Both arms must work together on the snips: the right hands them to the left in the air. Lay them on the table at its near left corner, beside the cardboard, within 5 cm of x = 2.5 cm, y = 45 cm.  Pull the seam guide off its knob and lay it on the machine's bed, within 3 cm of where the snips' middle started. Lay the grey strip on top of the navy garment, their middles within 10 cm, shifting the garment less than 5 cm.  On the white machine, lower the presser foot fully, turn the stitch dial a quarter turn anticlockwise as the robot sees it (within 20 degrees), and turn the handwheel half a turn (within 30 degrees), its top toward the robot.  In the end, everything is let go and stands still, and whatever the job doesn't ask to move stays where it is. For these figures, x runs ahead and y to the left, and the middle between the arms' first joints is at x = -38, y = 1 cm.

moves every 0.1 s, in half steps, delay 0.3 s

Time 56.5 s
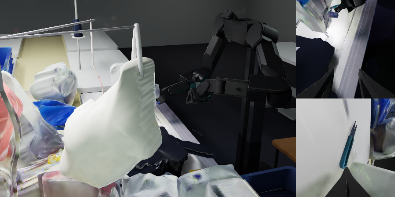C519 R484705781417552522450415515000e580664822 L556664697451570552584519551044e644620632

R487500501
R494502500
hold
hold
hold
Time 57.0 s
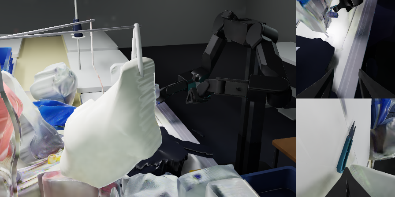C519 R482705781417552522450415515000e578663822 L556664697451570552584519551044e644620632

hold
hold
hold
hold
hold
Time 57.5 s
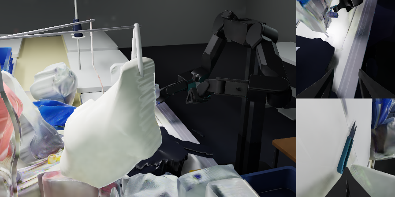C519 R481705781418552522450415516000e578663822 L556664697451570552584519551044e644620632

hold
R491506502
R482512505
R484518506
R493522504
R500524500
R504522499
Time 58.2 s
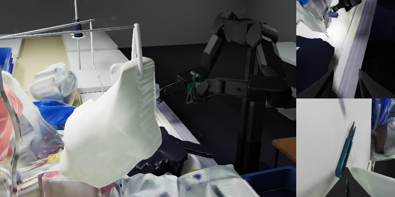C519 R478707782417552522451414517000e576662821 L556664697451570552584519551044e644620632

R507520496
R510518492
R519514499
R528514503
R542516507
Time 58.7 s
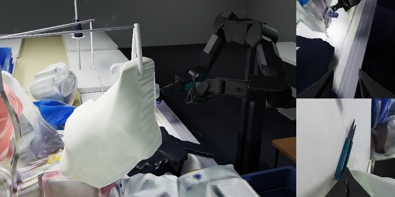C519 R476708784417551522452414517000e575662821 L556664697451570552584519551044e644620632

R552518514
R554514515
R557514513
R558514509
R559516510
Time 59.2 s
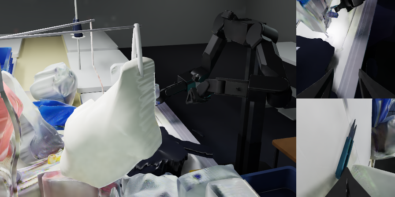C519 R483707785417551522452414517000e581664825 L556664697451570552584519551044e644620632

R559514510
R559514510
R559514510
R559514510
R542488507
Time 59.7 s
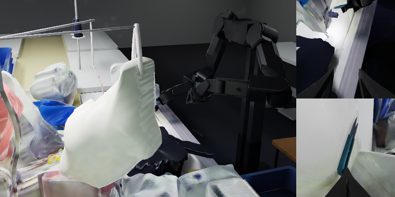C519 R494708788417551522452414518000e589667830 L556664697451570552584519551044e644620632

R526462503
R513464497484500500514
R508476494466500501507
R514496504465504499507
R516502509467504499500
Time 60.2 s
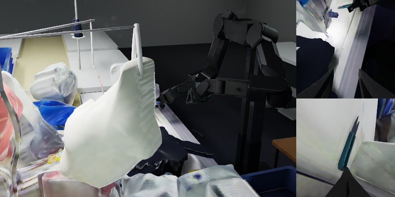C519 R500704789418554520449416521002e595668834 L556664697451570552584519551044e644620632

R515502506467504499506
R513498506467504499505
R514498504465504499507
R514498502466504497505
R516500502468504497507
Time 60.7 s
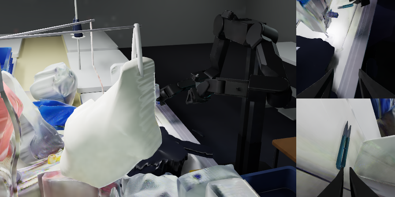C519 R501704790419559503449428548012e601669836 L556664697451570552584519551044e644620632

R514496504467504499505
R516500502465504499507
R516500500465504499505
R517502498466504497507
R516502496466502497505
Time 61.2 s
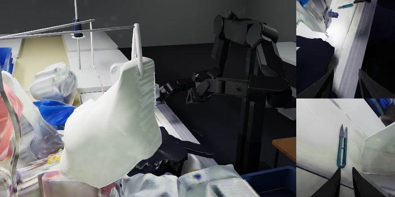C519 R502703791420558487451448570022e607669838 L556664697451570552584519551044e644620632

R515502498468502497507
R516506502468504497505
R518508501466504495507
R519512499467504493505
R518514501466504495507
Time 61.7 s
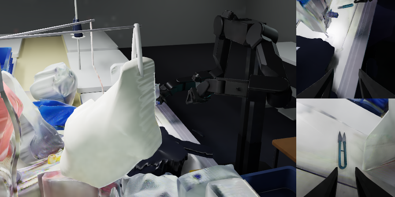C519 R503701792419550469453477585034e612670839 L556664697451570552584519551044e644620632

R518514501466504495505
R518518501483502495500
R515518500
R512512495
R512510493
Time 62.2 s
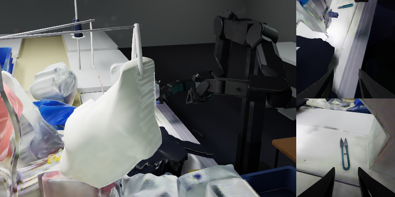C519 R505701792419543459455499589041e615670839 L556664697451570552584519551044e644620632

R512510495
R512510495
R510508494
R505504495
hold
hold
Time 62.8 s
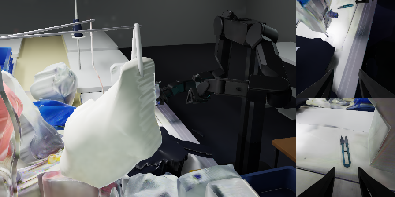C519 R506702792420543459455500589041e616670838 L556664697451570552584519551044e644620632

hold
R486508492500496500500
R469516483500490500500
R457524484502488499500
R449514482502488501500
R460516495502494501500
R473520501
